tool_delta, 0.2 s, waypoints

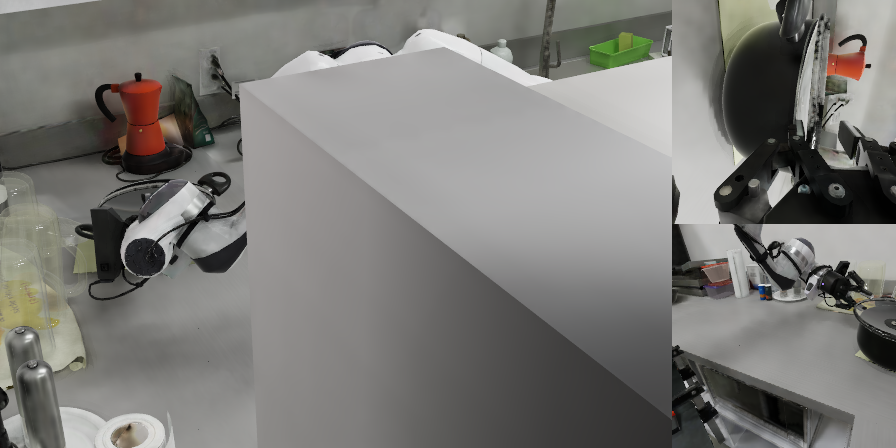R -366 891 1650, -15 30 94, -5 -95 29, 40. Camera 1025, 0 48 88, 100 0 0

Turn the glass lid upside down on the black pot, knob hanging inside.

R495481473504500500500
